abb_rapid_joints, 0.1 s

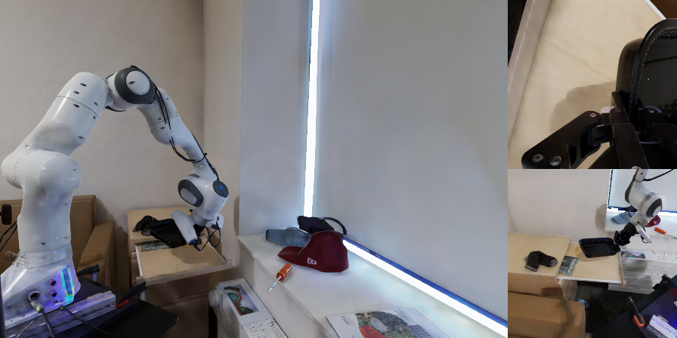R joints -3 31 -16 -128 70 127 -66, 493 -38 70, 16 63 -76, 16 74 65, 13. Camera -378 -812 530, 88 46 -13, 47 -88 3
MoveAbsJ [-3.4,31.2,-15.5,-128.3,70.1,127.1,-66.1], vmax, fine, tool0;
g_MoveTo 12.9;

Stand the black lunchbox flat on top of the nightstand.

MoveAbsJ [-3.2,30.4,-15.9,-128.7,69.2,126.4,-64.9], vmax, fine, tool0;
g_MoveTo 13.2;
